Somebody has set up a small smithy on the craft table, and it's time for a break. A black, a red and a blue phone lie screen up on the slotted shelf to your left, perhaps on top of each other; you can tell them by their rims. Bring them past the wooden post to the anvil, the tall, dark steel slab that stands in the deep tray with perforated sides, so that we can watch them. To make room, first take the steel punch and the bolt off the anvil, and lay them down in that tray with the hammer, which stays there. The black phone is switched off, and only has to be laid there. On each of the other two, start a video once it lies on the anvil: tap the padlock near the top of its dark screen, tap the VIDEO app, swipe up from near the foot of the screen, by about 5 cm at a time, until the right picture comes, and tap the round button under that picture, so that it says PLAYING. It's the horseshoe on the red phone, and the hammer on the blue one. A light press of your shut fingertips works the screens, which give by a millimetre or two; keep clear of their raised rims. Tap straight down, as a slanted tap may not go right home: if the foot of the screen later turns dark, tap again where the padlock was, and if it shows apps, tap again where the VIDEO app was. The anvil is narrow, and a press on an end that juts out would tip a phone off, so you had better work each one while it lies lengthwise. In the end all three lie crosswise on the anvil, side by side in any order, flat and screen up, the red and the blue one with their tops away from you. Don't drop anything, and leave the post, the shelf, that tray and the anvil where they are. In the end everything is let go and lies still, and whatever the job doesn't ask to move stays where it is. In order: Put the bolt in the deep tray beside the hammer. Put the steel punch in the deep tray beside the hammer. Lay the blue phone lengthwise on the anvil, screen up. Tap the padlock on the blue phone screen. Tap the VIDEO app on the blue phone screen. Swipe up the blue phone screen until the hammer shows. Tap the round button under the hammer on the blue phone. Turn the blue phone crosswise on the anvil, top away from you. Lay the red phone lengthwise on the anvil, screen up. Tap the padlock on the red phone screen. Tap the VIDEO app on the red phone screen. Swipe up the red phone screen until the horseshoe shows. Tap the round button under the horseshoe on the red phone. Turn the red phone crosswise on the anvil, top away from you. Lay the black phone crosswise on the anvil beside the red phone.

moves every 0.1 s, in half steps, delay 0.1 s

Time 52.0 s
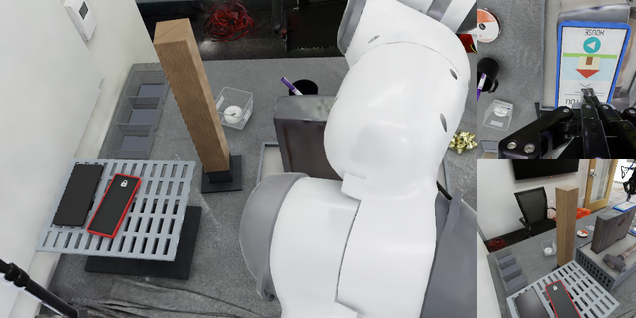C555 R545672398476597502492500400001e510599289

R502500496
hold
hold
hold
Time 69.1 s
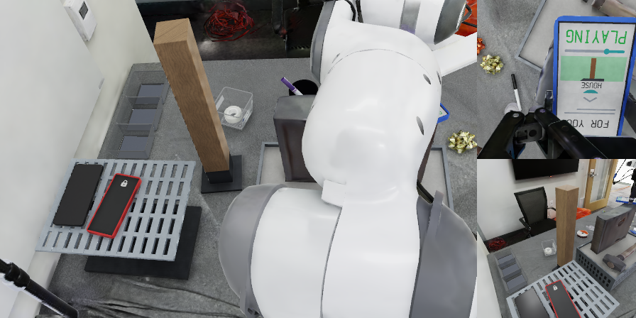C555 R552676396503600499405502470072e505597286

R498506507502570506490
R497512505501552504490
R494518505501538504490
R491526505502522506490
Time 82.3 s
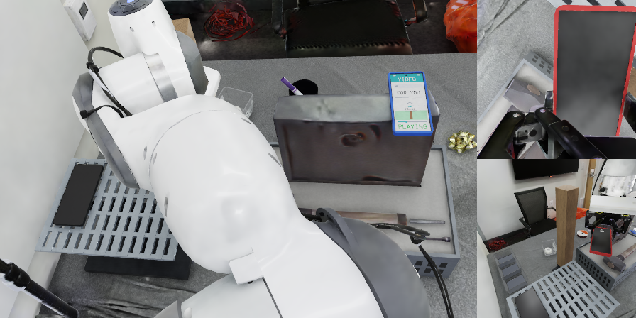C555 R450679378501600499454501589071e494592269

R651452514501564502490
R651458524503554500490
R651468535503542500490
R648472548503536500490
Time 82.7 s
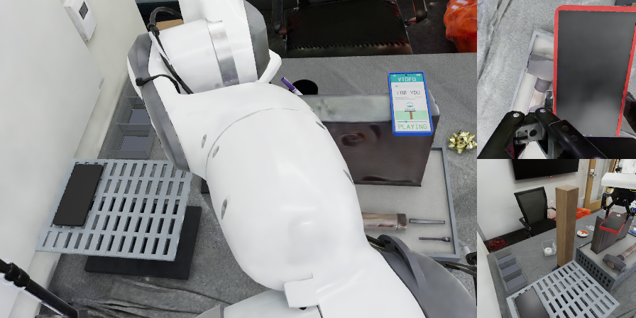C555 R476671381500600499482501598071e500590264

R646480561500532500490
R646486572500528500490
R642496583500524500490
R634504590500522500490
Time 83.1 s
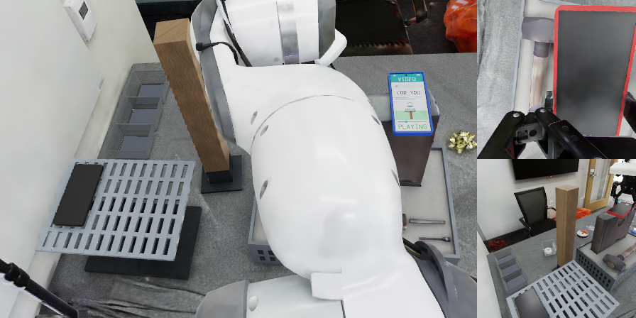C555 R501667387501600500499500600071e503591267

R609528582498518501490
R589546574500516503490
R556560558500510503490
R532566546
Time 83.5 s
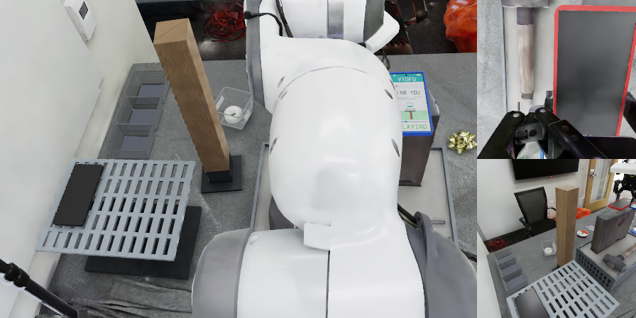C555 R521671394501600498509501600071e502593276

R513558539
R502548533505500503490
R497538527507500505490
R496532522507500505490
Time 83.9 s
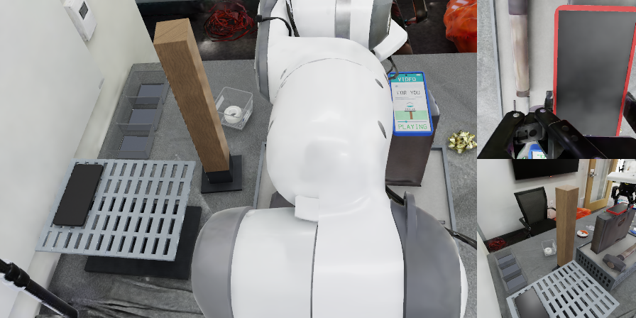C555 R525679397502600496510503599071e501595282

R496522520508502506490
R495516518508502506490
R493512519508502506490
R493512519507502505490
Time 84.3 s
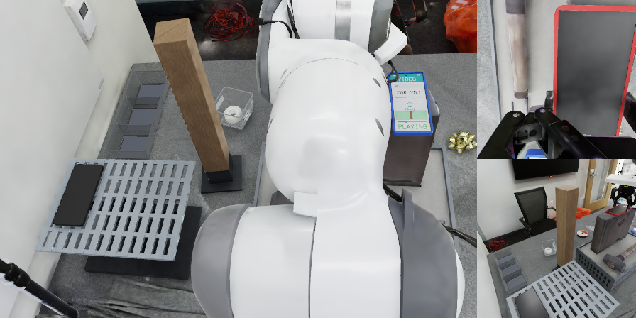C555 R525681397502600497509503599071e500596282

R493512519507502505490
R493512519507502505490
R495510515505500503490
R497508508
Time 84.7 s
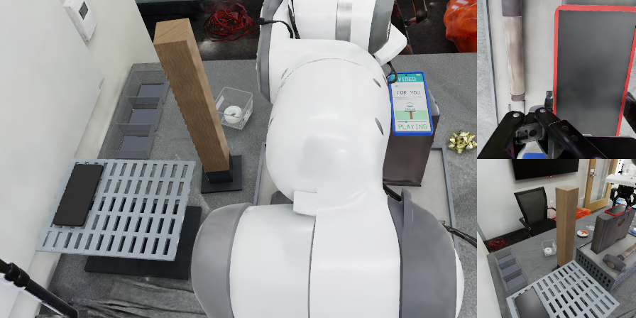C555 R525681399501600498510501599071e500596283

R497506505
R497506503
R497506503
R498504501501500502514
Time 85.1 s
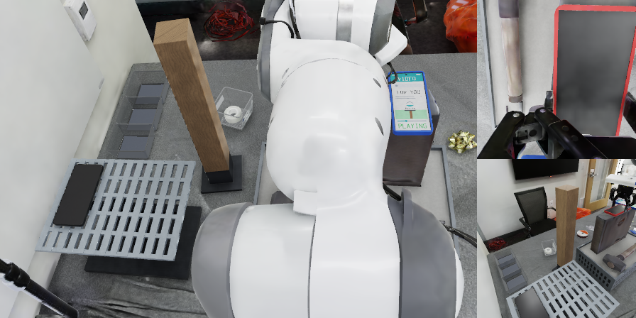C555 R525681399500600499510501599071e500596283

R500502500501500502510
R500484500500500500510
R500464497
R500448497
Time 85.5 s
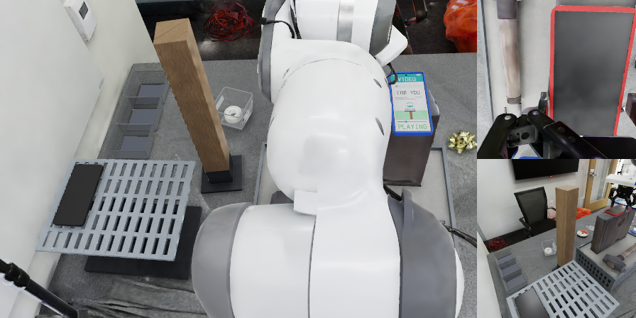C555 R525681400500600500510500599081e501596283

R500436494
R501444489496500501460
R501454486494500500460
R517472483494500502460
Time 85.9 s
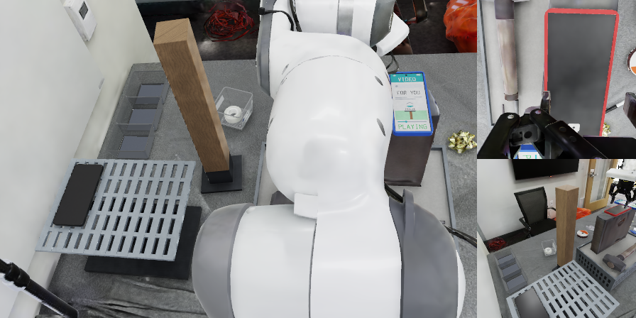C555 R525675401500600502510498599072e501596282

R530484482494500502460
R542492482494500505460
R549496483495500507460
R548498485494498508465
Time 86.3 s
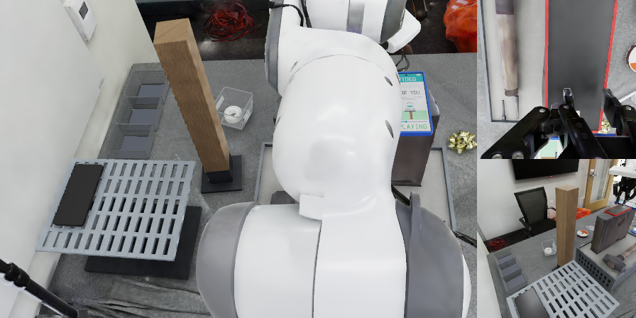C555 R529674401498600503510497599031e502596282

R546500486492498507475
R529506491493498504486
R513512494493498501500
R502516496493500501500
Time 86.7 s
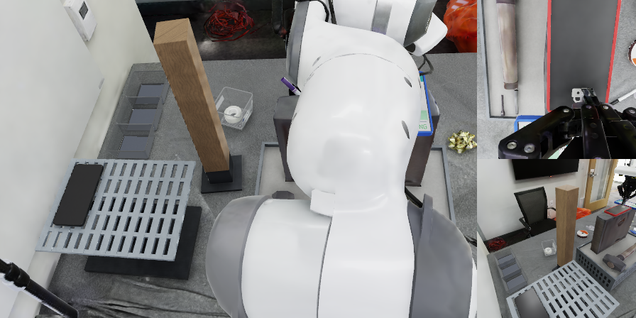C555 R536676399495600503510498599001e503596283

R497520497494500500500
R497522497
R499522496
R499516496
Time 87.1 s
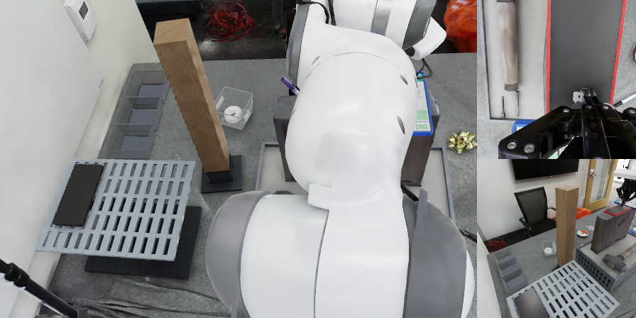C555 R536678400494600501510499600001e503597285

R499514493
R499514493
R499514493
R499492493
R499472493
R491450492496498495500
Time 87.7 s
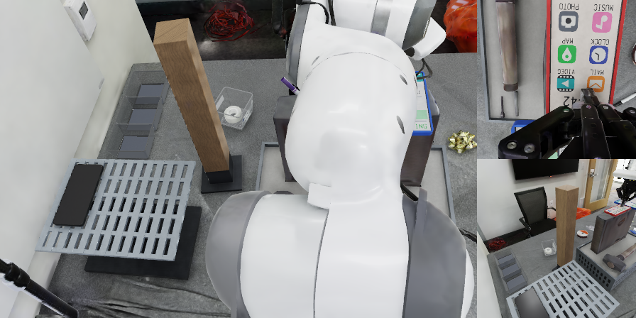C555 R536679400494600502510499600001e503597285

R479428492496500493500
R473424487494500490500
R471428483494500487500
R481446482492502488500
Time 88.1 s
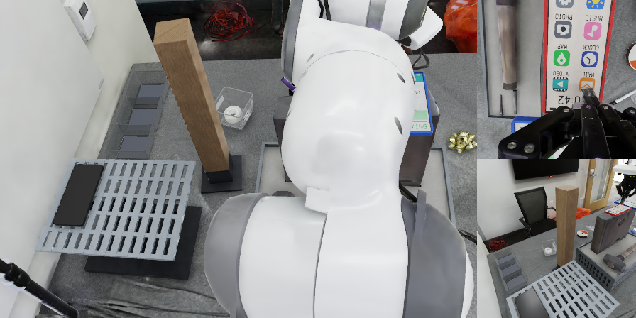C555 R534673401495600503508498600001e503596284

R490462480492504491500
R498474480493506492500
R504480480493506492500
R503480482493506492500
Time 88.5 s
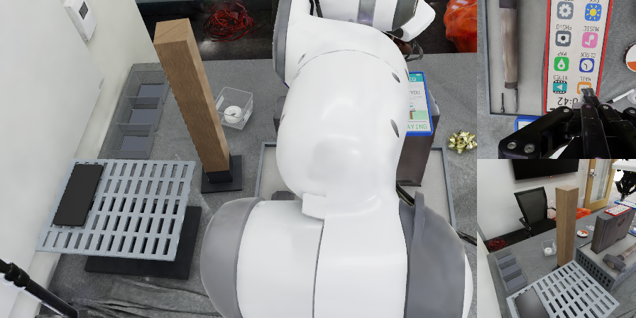C555 R531669401497600502507498600001e502596283

R501480480493506492500
R498480486496506495500
R496484490
R498492494
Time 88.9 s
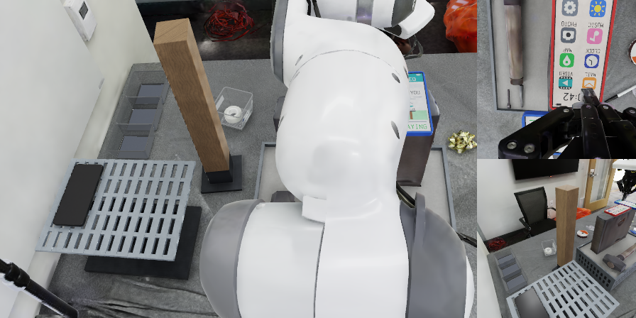C555 R532668399500600500509500600001e502596282

hold
hold
R500504500
R500504500
R500504500
R500504500
R500504500
R500504500
R500504500
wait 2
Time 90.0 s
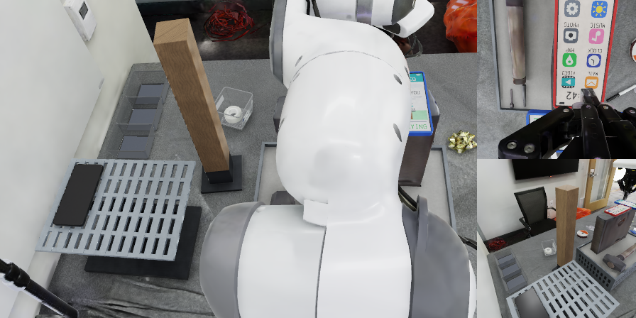C555 R532667398500600500510500599001e502595282

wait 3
R502516493
R501532483
R502544475
R501546470
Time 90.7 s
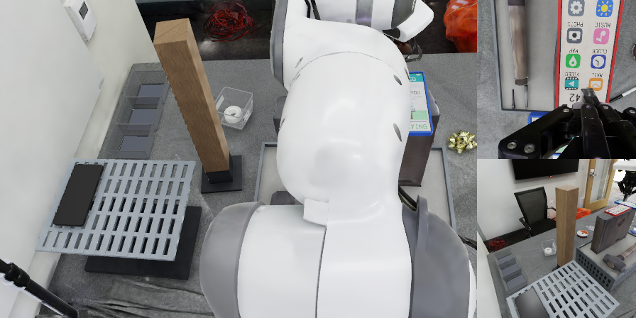C555 R532670397500600499510501599001e502595281

R499536477
R497528484
R496522490
R498520494
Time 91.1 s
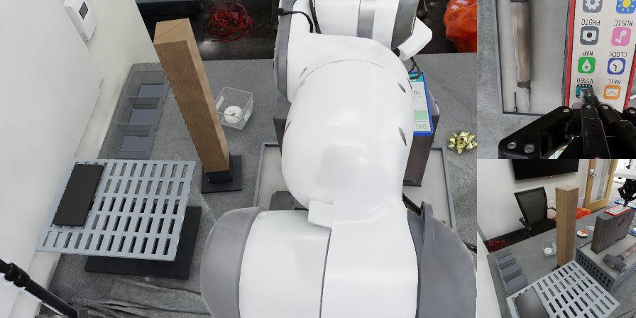C555 R532676394500600498510502600001e503595280

R499520496
R500520497
R500516497
R500516497
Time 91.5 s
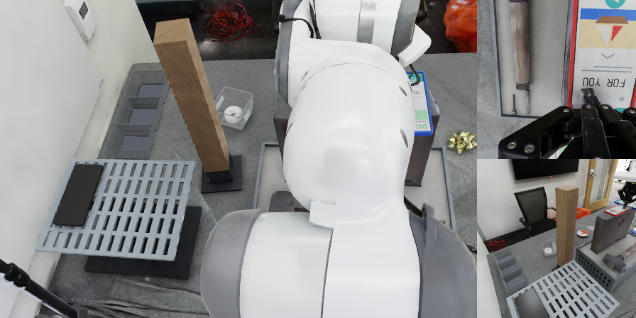C555 R532679394500600499510501600001e503594279

R500516497
R500514497
R499494498
R499472498
R487464503500500494500
R475456508499500487500
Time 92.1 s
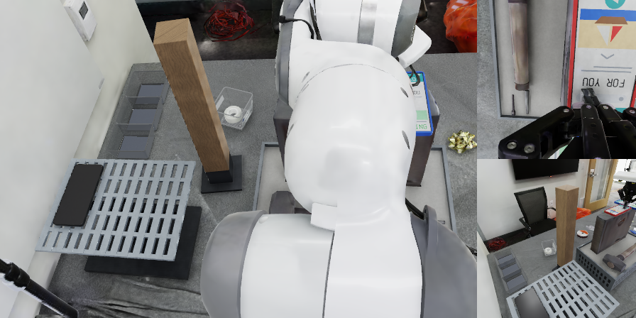C555 R532678394500600500509500600001e503594279

R454460517497500476500
R436468527496502469500
R436476527496502469500
R446482526496502471500
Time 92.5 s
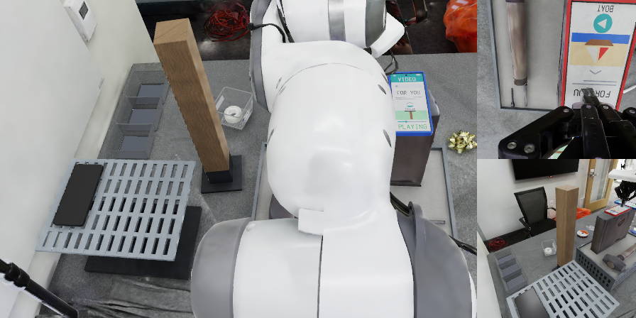C555 R525674397512599499508500600001e501594278

R475490520496504480500
R496492514497504487500
R511494509498504494500
R514492507
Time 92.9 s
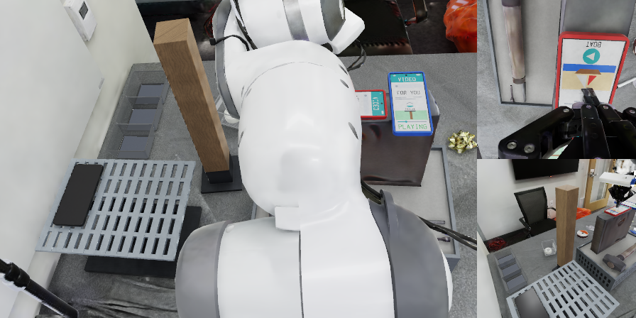C555 R518673399521598499508500600001e498595280

R512492505
R512492505
R511494504
R507498505
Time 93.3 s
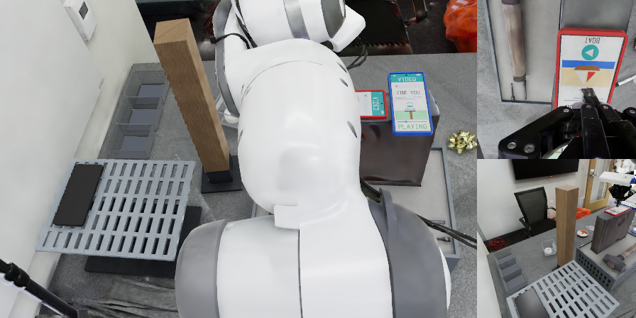C555 R519672399522598498509500600001e498595280

R503500503
hold
hold
hold
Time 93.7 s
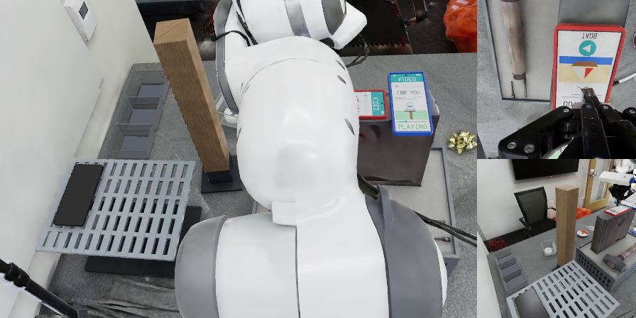C555 R520672400523597497510500600001e497595281

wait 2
R484502500
R467506502
R450508504
R436512506
R435512504
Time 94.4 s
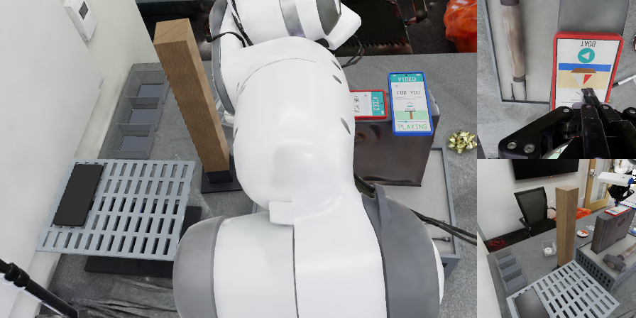C555 R517672400523597498509500600001e497596282

R439512503
R457516503
R474520501
R487526501
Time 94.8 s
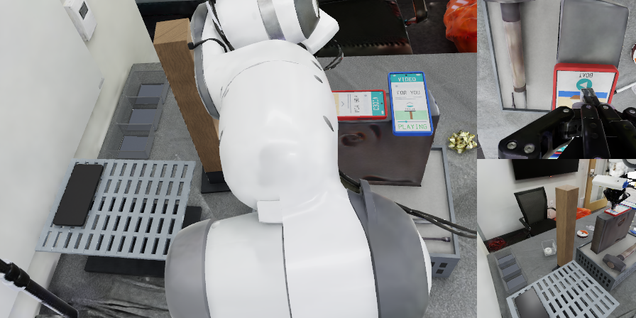C555 R509674401523597497509500600001e495596282

R490530501
R490534501
R490536501
R491528502
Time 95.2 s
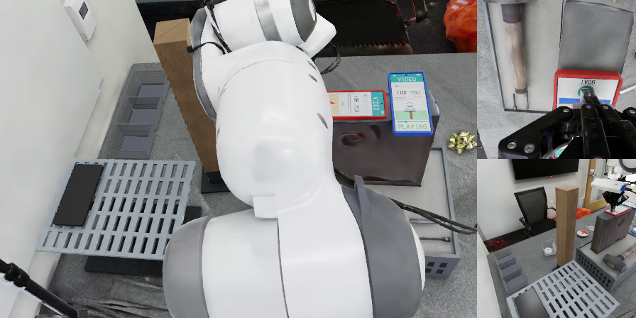C555 R509677400524597496509502600001e494597284

R491522502
R501520502
R513520499
R534520497
R553520496504498505500
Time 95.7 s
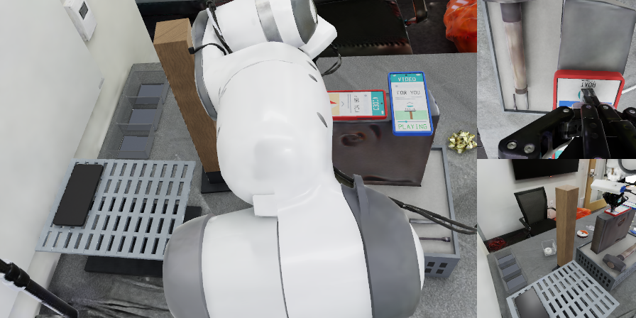C555 R510678400524597495510502599001e494597284

R563520493504498505500
R564520491504494505500
R554520492504494505500
R542520493504492505500
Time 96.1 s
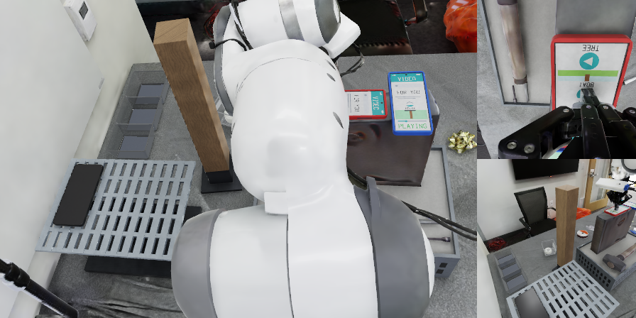C555 R520678400524597495513502599001e496597284

R520520493504492505500
R506520495504492505500
R495494494504492505500
R490466495504492505500
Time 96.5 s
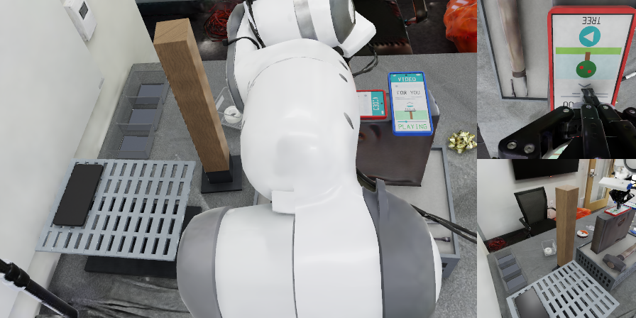C555 R525678400524597495513502599001e497596284

R473460497504492505500
R458456497501492504500
R459468496501492504500
R469482495500494503500
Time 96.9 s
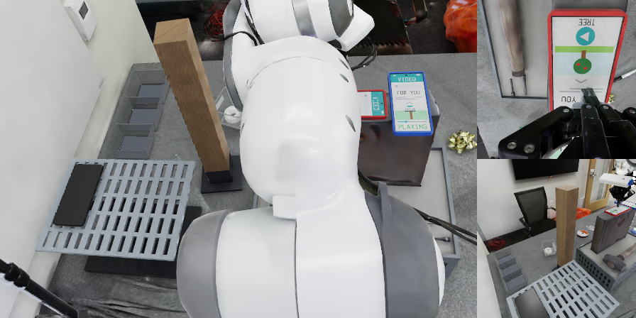C555 R523673400524597497512500599001e497596283

R481494493
R488498492
R489498494
R489498494
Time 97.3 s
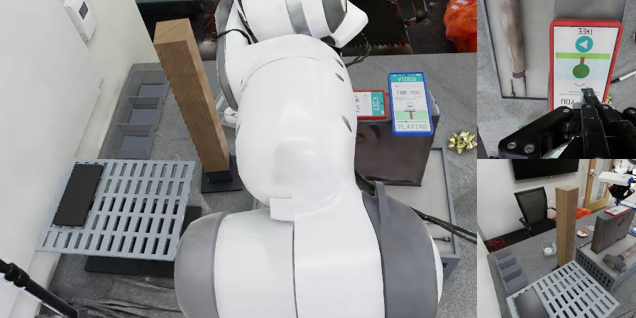C555 R521672400524597497511501599001e497596283

R489498494
R492498494
R495498494
R498500494
R498502494
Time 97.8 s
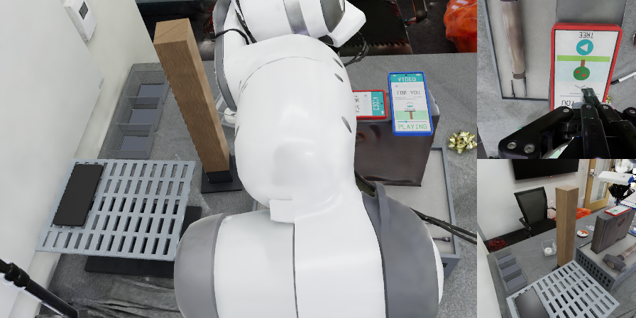C555 R520671400523597497510500599001e497596282

R499504496
R497504497
R499504498
hold
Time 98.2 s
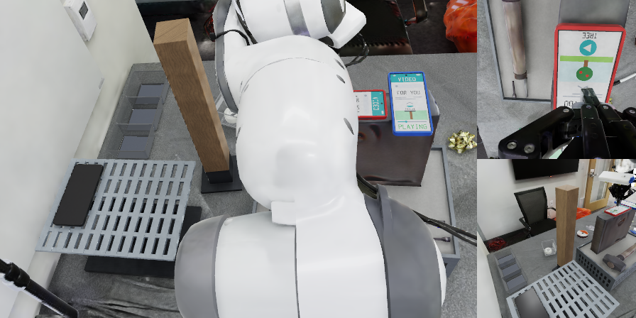C555 R520672399523597497510501599001e497595282

hold
hold
R501500504
R501500504
R501500504
R501500504
R501500504
R501500504
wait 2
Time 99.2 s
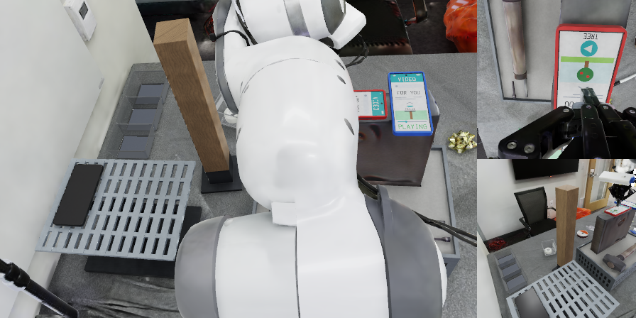C555 R520672399523597497510501600001e497595281

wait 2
R486504502
R470508505
R451510505
R440514507
R443514508
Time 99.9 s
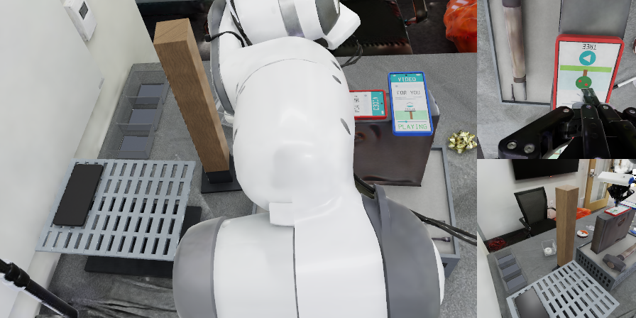C555 R516672400522598498508501600001e497595281

R447516506
R466522506502506499500
R481528506502506499500
R494532505500508497500
